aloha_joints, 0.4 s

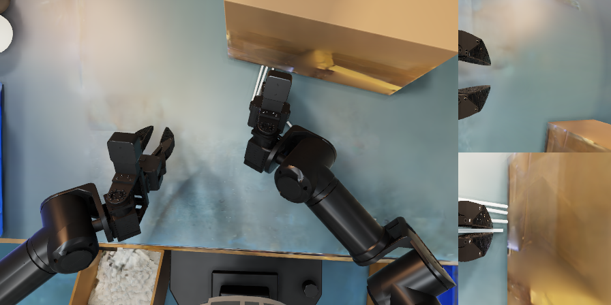R joints -21 -13 44 -92 -62 26 -68, 515 -69 20, 68 -16 -72, -23 -97 0, 4. L joints 5 58 -30 -133 77 27 55, 388 203 79, 69 -5 -72, -8 -100 0, 29. Camera 298 -3 871, 5 5 -100, 2 -100 -5
[0.082, 1.008, -0.522, -2.322, 1.340, 0.471, 0.968, 0.31, -0.359, -0.221, 0.772, -1.613, -1.075, 0.453, -1.178, 0.05]

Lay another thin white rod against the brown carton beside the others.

[0.082, 1.008, -0.522, -2.322, 1.340, 0.471, 0.968, 0.32, -0.371, -0.218, 0.778, -1.588, -1.072, 0.445, -1.166, 0.00]
